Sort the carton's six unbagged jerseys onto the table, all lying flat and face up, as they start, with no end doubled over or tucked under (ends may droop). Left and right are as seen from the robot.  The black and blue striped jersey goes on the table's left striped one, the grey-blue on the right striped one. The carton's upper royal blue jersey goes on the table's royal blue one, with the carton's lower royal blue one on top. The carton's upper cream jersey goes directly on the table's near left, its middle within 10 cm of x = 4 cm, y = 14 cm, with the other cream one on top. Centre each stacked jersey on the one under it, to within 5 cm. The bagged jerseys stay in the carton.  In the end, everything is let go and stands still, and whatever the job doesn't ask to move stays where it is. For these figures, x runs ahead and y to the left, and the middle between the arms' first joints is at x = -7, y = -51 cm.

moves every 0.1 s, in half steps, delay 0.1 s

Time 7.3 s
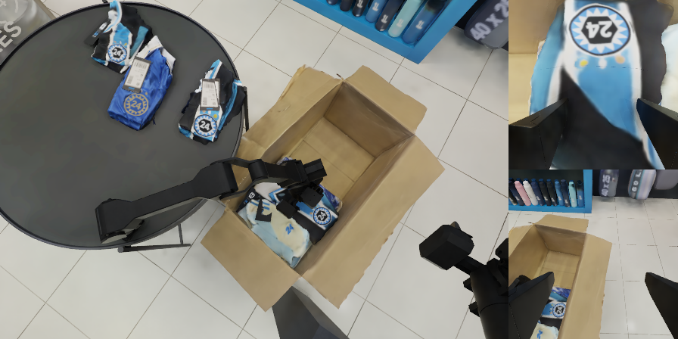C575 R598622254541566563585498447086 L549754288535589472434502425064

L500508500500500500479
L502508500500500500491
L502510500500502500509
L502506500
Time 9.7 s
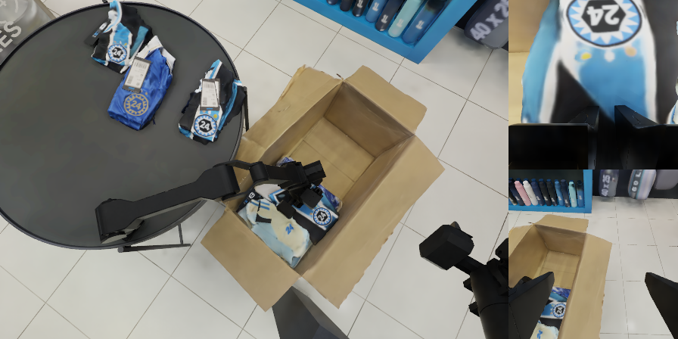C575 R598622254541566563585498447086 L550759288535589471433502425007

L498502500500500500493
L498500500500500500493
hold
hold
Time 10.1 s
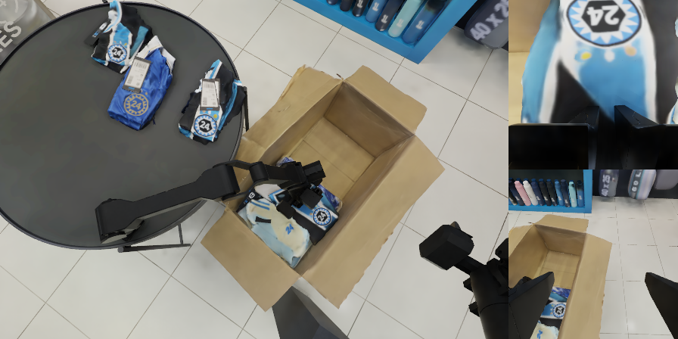C575 R598622254541566563585498447086 L550759288535589472433503425007

hold
hold
hold
L500482500
L500464498
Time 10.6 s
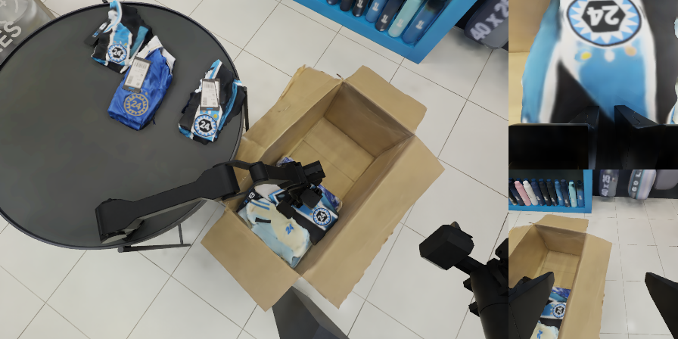C575 R598622254541566563585498447086 L549759287535589471433502426007

L502436500
L506410501
L506392501
L504386504
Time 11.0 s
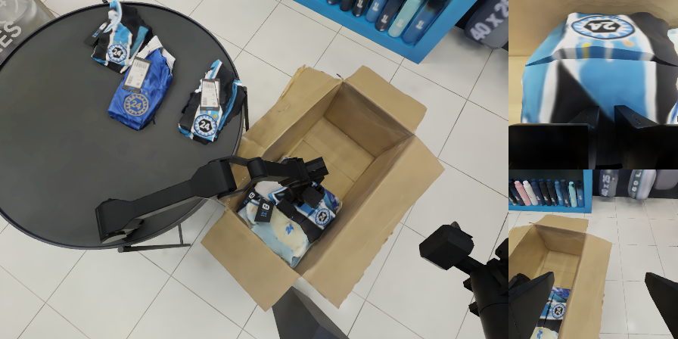C575 R598622254541566563585498447086 L549744287534590471433502425007

L506380501
L506382501
L504382504
L505382506
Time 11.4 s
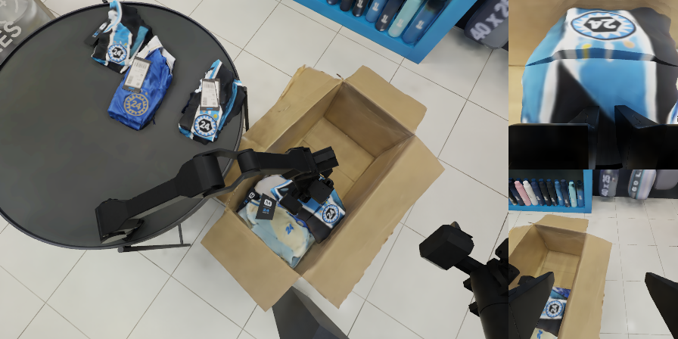C575 R598622254541566563585498447086 L550722288534590471433501426007

L502384516500496498493
L501386526500492498493
L498388540500488498493
L499390546502486498493
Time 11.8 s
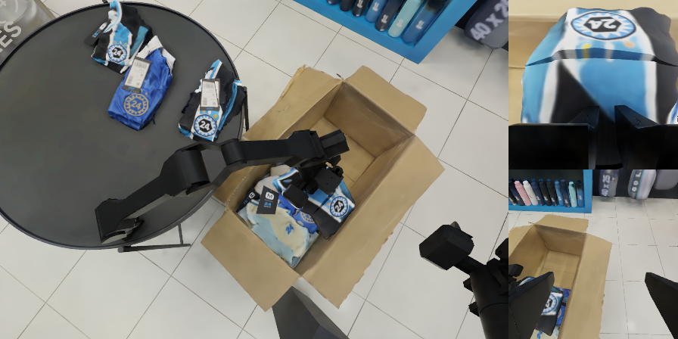C575 R598622254541566563585498447086 L550700292535590473436501423007

L496396557502482498493
L494400565502482498493
L494414559502484498493
L495424551502486498493
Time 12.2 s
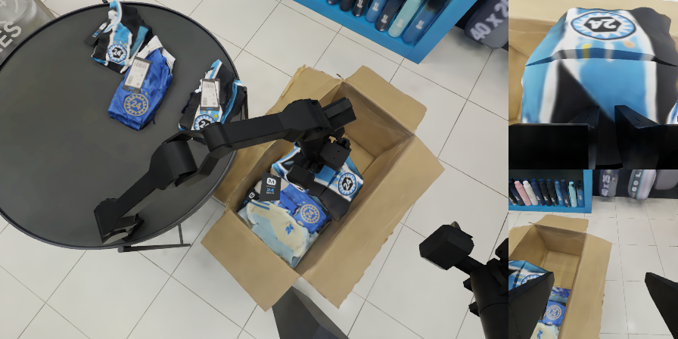C575 R598622254541566563585498447086 L549682305538590478446503416007

L497446534500490498493
L500460522500492498493
L501480512
L502488504
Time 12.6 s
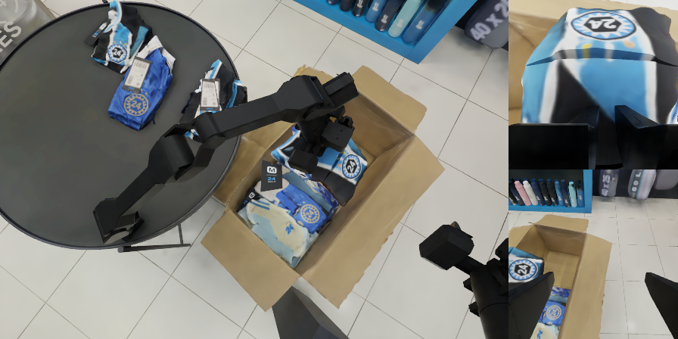C575 R598622254541566563585498447086 L549675310539590480451502413007

L502492500
L502492500
L502494502
L504492502
